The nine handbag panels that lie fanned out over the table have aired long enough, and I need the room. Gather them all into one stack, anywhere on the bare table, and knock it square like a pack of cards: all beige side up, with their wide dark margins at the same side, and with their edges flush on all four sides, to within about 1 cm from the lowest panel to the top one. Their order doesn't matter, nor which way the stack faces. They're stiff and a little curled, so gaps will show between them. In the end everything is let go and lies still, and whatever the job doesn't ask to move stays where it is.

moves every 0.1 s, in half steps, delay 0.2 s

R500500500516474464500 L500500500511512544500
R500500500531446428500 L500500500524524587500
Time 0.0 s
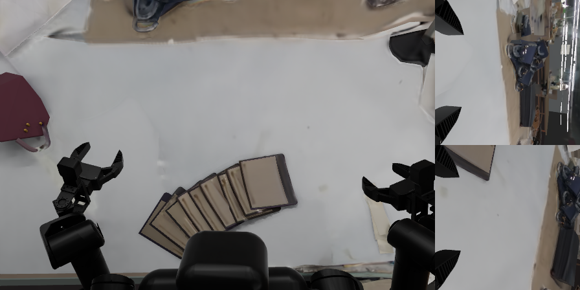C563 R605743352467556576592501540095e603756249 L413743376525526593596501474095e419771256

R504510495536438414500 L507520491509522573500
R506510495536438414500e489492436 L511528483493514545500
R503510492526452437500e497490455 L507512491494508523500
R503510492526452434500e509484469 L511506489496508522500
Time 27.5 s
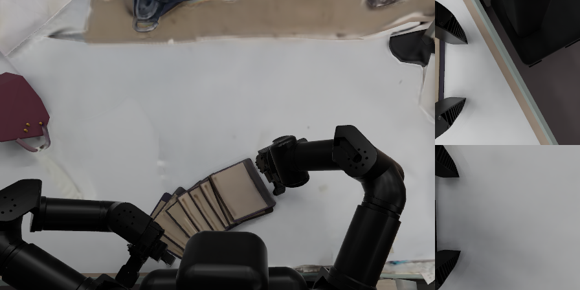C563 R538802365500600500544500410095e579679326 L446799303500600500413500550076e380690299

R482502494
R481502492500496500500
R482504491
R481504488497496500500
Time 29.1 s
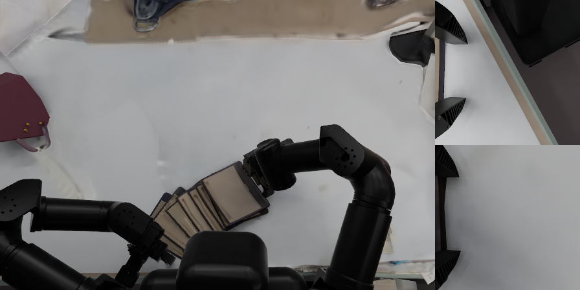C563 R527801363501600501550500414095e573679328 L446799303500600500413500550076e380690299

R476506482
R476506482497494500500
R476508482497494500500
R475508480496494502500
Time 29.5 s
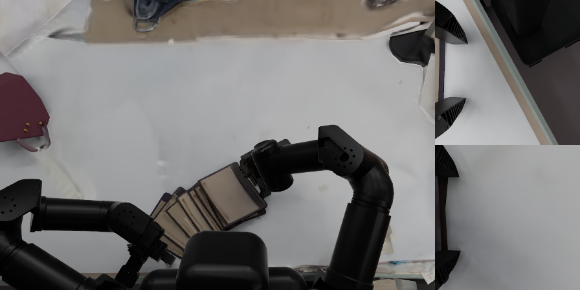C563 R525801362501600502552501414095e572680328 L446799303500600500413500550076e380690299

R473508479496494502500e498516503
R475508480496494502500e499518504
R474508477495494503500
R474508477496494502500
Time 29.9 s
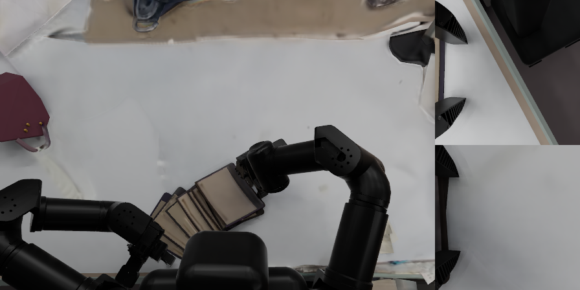C563 R522801362502600502554501416095e571681329 L446799303500600500413500550076e380690299

R474508477496494502500
R473508479496494502500
R474510477496494502500
R473510476496492502500e496518505
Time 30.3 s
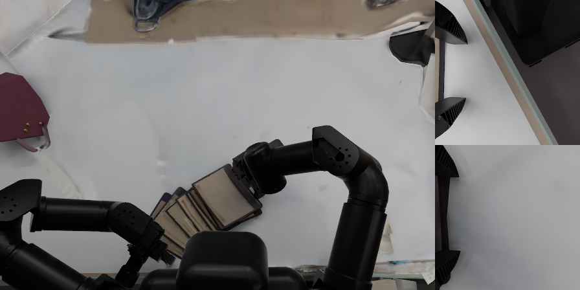C563 R519801361501600502556501417095e570682329 L446799303500600500413500550076e380690299

R473510476496492502500e499522504
R471510475495494503500
R473510476495494503500
R473510476496492502500
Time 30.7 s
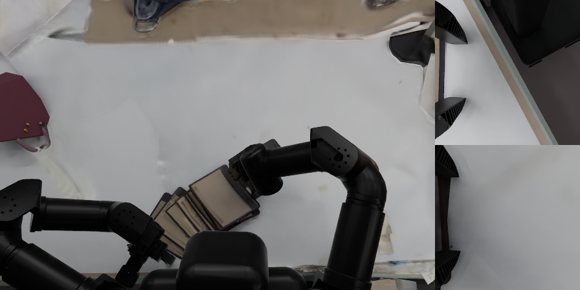C563 R516801361501600503558501418095e569683329 L446799303500600500413500550076e380690299

R471510475496492502500
R470510474495492503500
R471512475493492502500e496522505
R477512477494494501500e502524504
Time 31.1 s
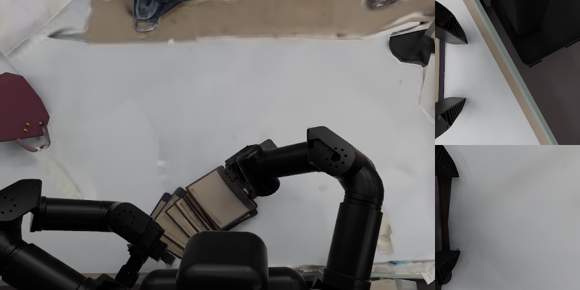C563 R514801360501600503560501420095e568684330 L446799303500600500413500550076e380690299

R478512476495496503500
R477512474495494503500
R477512474495492503500
R477512474496492502500
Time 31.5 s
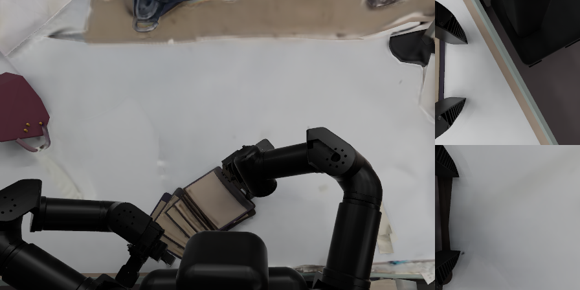C563 R512801360502600502561501421095e568686330 L446799303500600500413500550076e380690299

R477512474496494502500
R475512473495494503500e499522504
R477512474495494503500e503526502
R480512474495494503500
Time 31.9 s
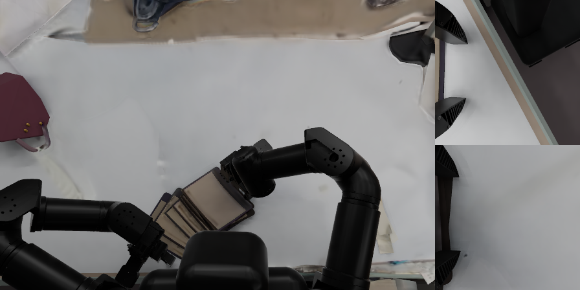C563 R510800360502600503563501422095e567687330 L446799303500600500413500550076e380690299

R478512473495494503500
R478512473494494501500
R478512473494492501500
R478512473495492503500e499520502
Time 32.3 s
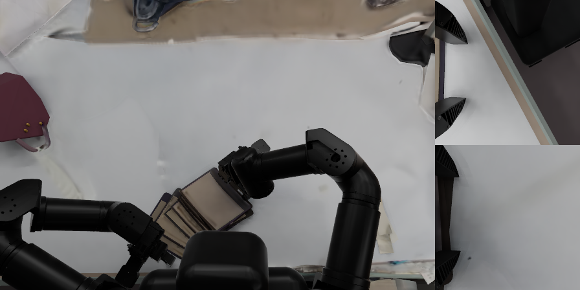C563 R509800360502600503563501422095e568689331 L446799303500600500413500550076e380690299

R478512473495494503500e502524501
R481514472493496502500
R481514472494494501500
R483514474496494502500
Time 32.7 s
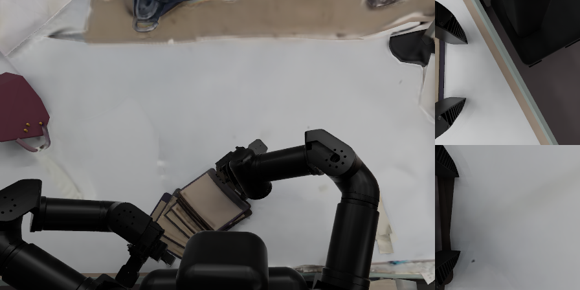C563 R507800359501600503564501423095e568690331 L446799303500600500413500550076e380690299

R484512475495494503500
R485512473495494503500
R487512475493494502500
R487512475494496501500
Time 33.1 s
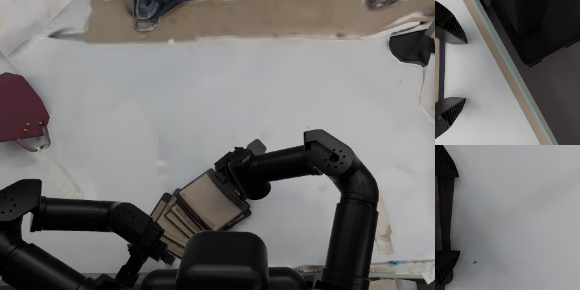C563 R506800359501600503565501424095e567691331 L446799303500600500413500550076e380690299

R488512476494496501500
R488512476496496502500
R488512476496496502500
R488512476494496501500
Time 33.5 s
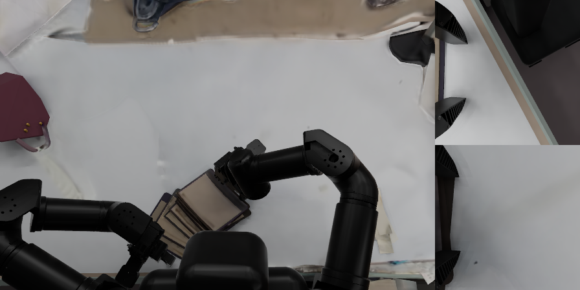C563 R506800359501600503565501424095e567691331 L446799303500600500413500550076e380690299

R488512476493496502500
R488512476493496502500
R491512475496496502500
R491512475496496502500
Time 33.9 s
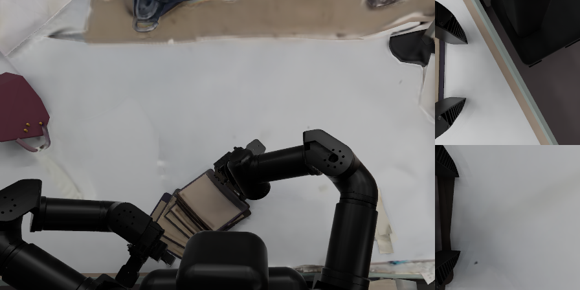C563 R506800359501600503565501424095e567691331 L446799303500600500413500550076e380690299

R491512475494496501500
R491512475493496502500
R491512475493496502500
R491512475494496501500
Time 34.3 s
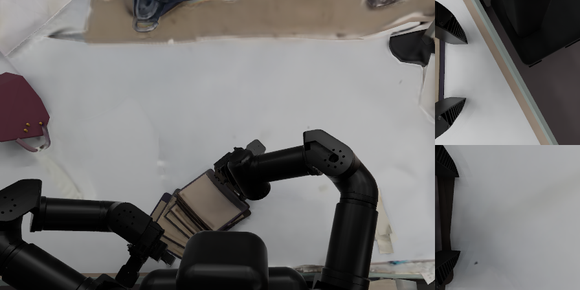C563 R506800359501600503565502424095e567691331 L446799303500600500413500550076e380690299

R491512475494496501500
R491512475494496501500
R495506486494496501500
R499500494494496501500
R505494504
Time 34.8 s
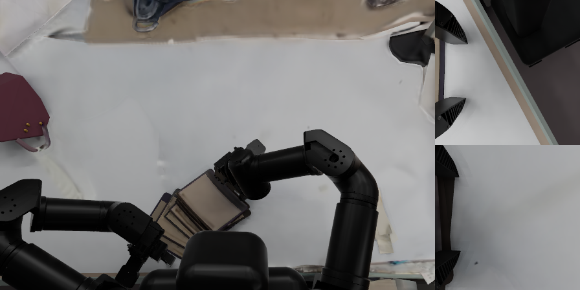C563 R506800359501600502566501424095e567690331 L446799303500600500413500550076e380690299

R505494504
R505488504
R503478500
R502470501e516492495
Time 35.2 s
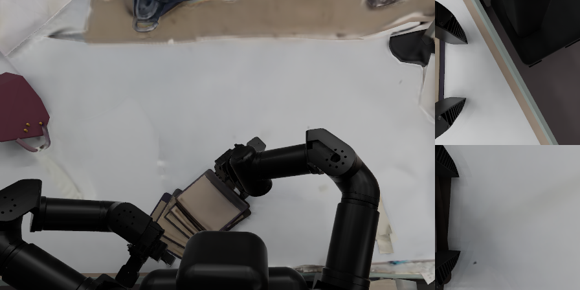C563 R507799359501600500567500425095e568690331 L446799303500600500413500550076e380690299

R500474500e515494497
R500476500
R501472498
R500468500
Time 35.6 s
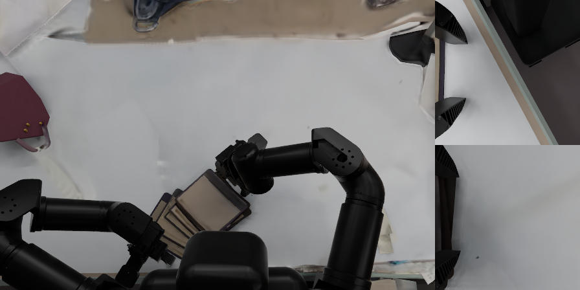C563 R507794360501600500567500425095e570687330 L446799303500600500413500550076e380690299

R500470497
R498472499
R500472500
R500484500
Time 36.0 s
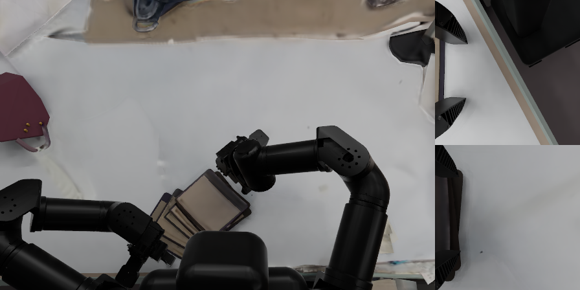C563 R508788360501600500567500425095e572684329 L446799303500600500413500550076e380690299

R500494497
R498500496
R498500496
hold
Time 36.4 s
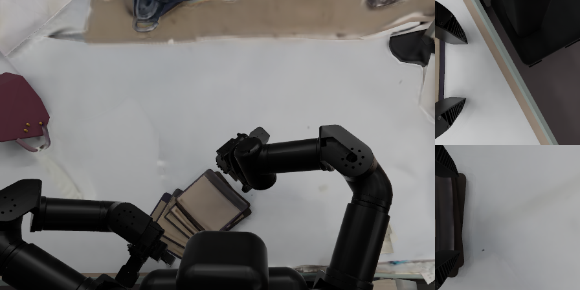C563 R508785360501600500567500425095e572684329 L446799303500600500413500550076e380690299

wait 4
R500500500500546500460
R500500500500592500460
R492502497502604501460
R490500497502604501460
R491500495499606502460e460590509
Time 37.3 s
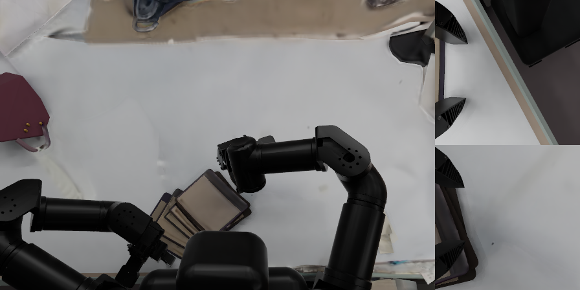C563 R509785361501600501519501402058e569689330 L446799303500600500413500550076e380690299

R489502494496606505460e466562504
R504504495488586509465e494530501
R513504493479574511480e518516496
R520508498477558513494
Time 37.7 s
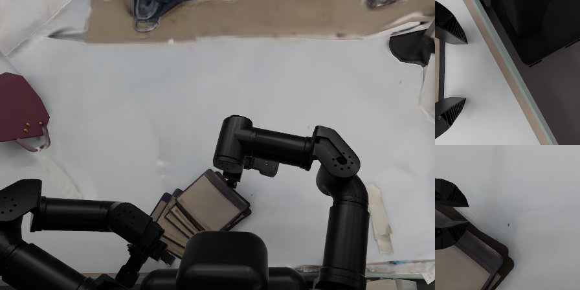C563 R507786359499600500465499406007e565701332 L446799303500600500413500550076e380690299

R525516507484536510500
R516520495488518509500
R509516495491512505500e517482498
R508514496491512505500e511474499
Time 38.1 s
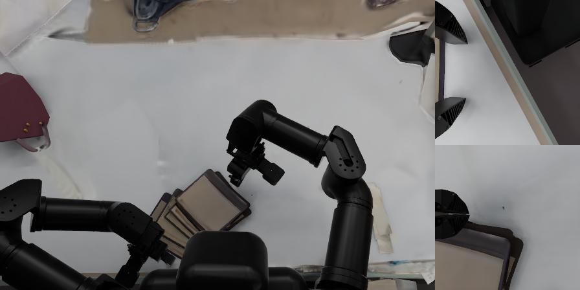C563 R510788358489599488440484421000e569702331 L446799303500600500413500550076e380690299

R516512502495510503500
R513514503495510503500
R508514499494510505500
R505512497494508505500e506488499
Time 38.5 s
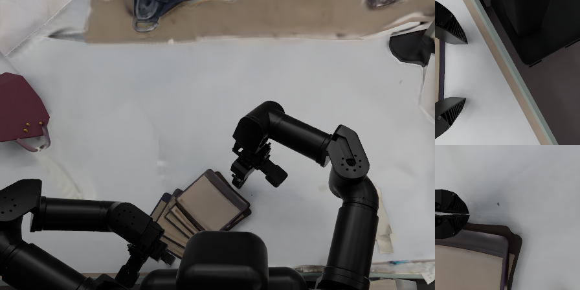C563 R511790358483597484436477427000e571700330 L446799303500600500413500550076e380690299

R507512498495508503500e503484500
R510506503
R506508499497504500500
R503508502495508503500
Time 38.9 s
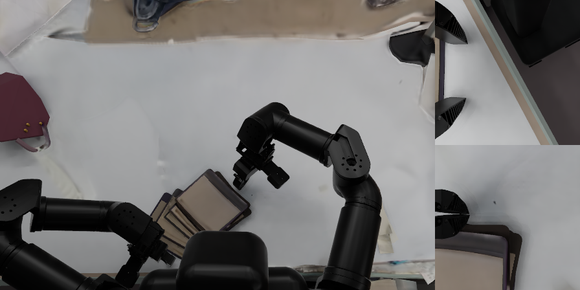C563 R512792357480596481433473431000e573700330 L446799303500600500413500550076e380690299

R504510501495508503500
R506512499495508503500e500494500
R501510498495508503500e499492502
R509510502494506501500
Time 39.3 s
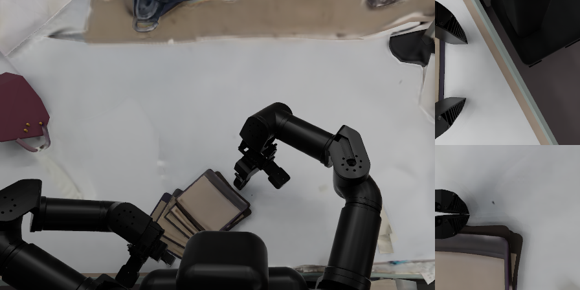C563 R511793357475595479431467436000e573700330 L446799303500600500413500550076e380690299

R502506501
R503510500
R501510498
R503510500
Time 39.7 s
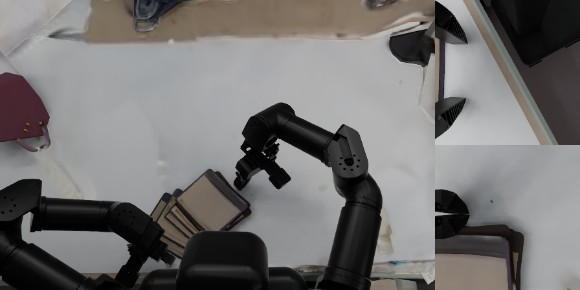C563 R512794358474594477429465438000e573700330 L446799303500600500413500550076e380690299

R503510500
R503510500
R501508498
R501504498e500492500
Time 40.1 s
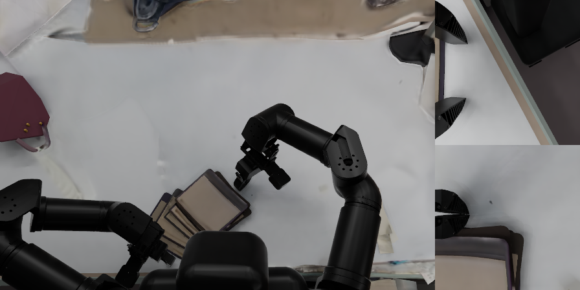C563 R512795358474594477429465438000e572700330 L446799303500600500413500550076e380690299

R501504498e500492500
R503504500
R503504500
R501504498
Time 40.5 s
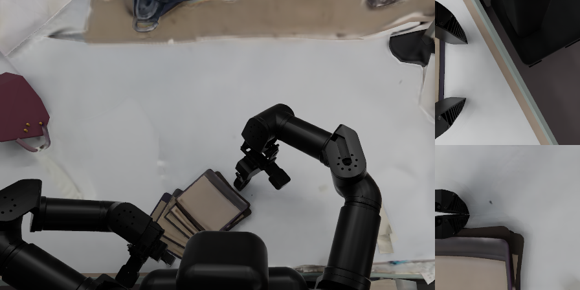C563 R512795358474594477429465438000e572700330 L446799303500600500413500550076e380690299

R501504498
R501504498
R501504498
R501504498
R501504498
R501504498
R501504498
R500504497
R498506496
R497506495
R493506492
R487506490
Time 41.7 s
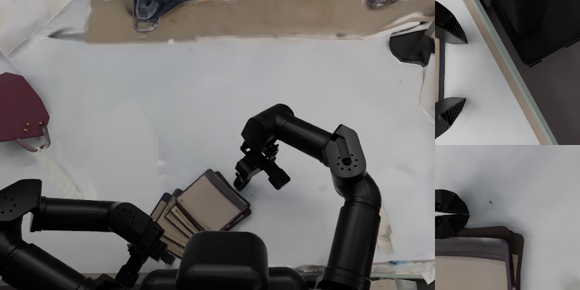C563 R512795358474594478429466439000e572700330 L446799303500600500413500550076e380690299

R484506488
R484506485
R500500500
R500500500500500500500
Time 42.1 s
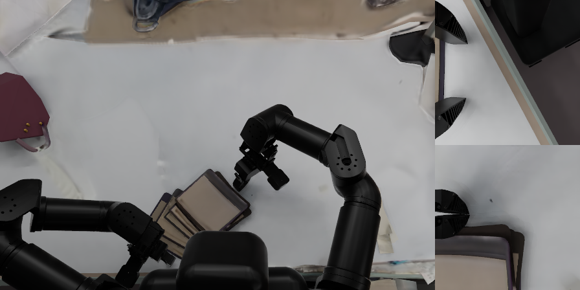C563 R510795357475594478428467439000e572700330 L446799303500600500413500550076e380690299

hold
hold
hold
hold
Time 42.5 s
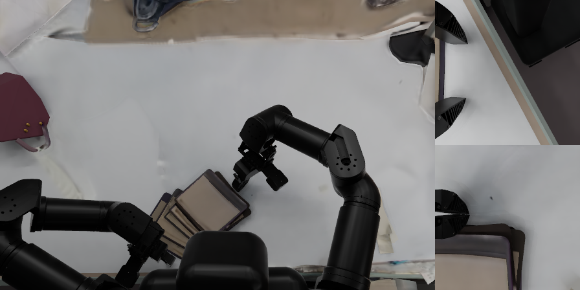C563 R510795357475594478429466439000e572700330 L446799303500600500413500550076e380690299

R500500500
R498500499
R494502498
R492502497
R491502493499498502500
R489502491
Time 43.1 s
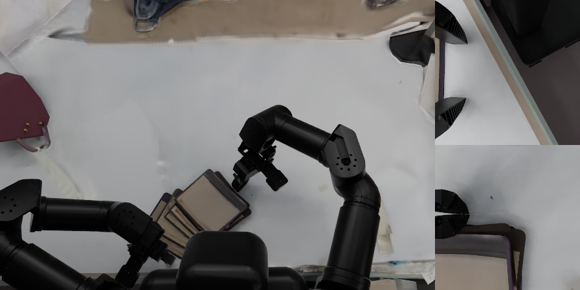C563 R510795357475594478428467439000e572700330 L446799303500600500413500550076e380690299

R487502490
R484502488
R483502486
R483502486499496502500
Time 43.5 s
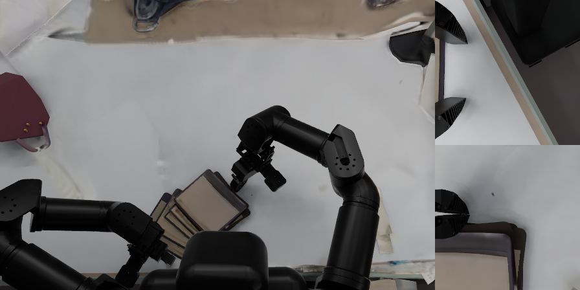C563 R508795356475594478429467438000e571700331 L446799303500600500413500550076e380690299

R485502486
R484502485
R500500500500500500500
R500500500
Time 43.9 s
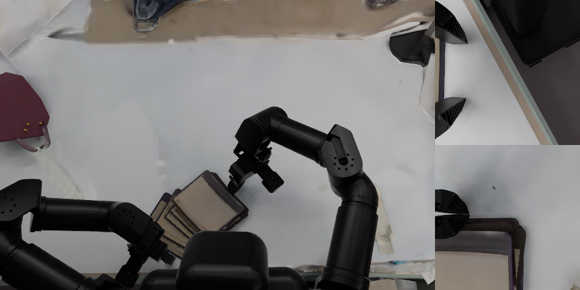C563 R507795355475594479429467437000e570700331 L446799303500600500413500550076e380690299

hold
hold
hold
R498500499
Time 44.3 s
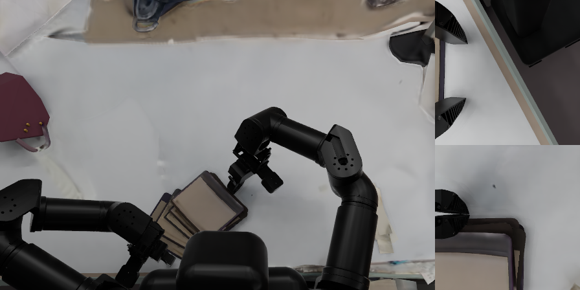C563 R506795355475594478430467437000e570700331 L446799303500600500413500550076e380690299

R495500496
R495500496
R494502495
R491502493
R491502493
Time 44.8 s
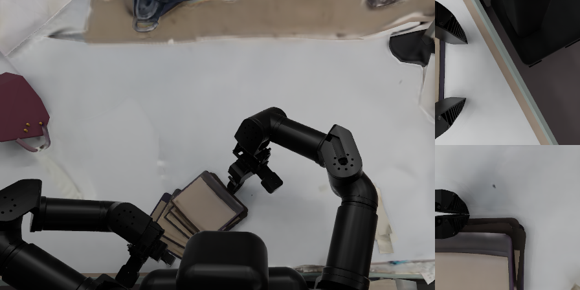C563 R506795355475594479429467437000e570700331 L446799303500600500413500550076e380690299

R489502491
R487502490
R487502490
R487502490
